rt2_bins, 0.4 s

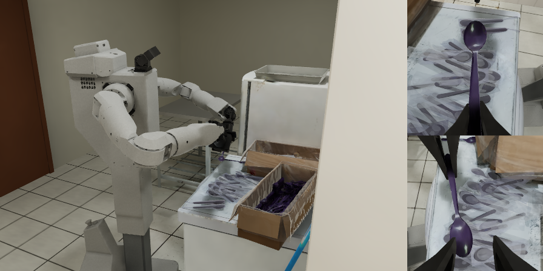R 494 5 233, 15 66 -73, 97 -22 0, 37. L 482 122 194, -3 -72 -69, -100 4 0, 10. Base. Head 6 55. Camera 691 -1644 917, -17 92 -34, 98 18 0

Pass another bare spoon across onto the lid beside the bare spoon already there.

0 124 127 128 127 130 129 147 113 158 122 127 126 165 255 128 128 128 128 128
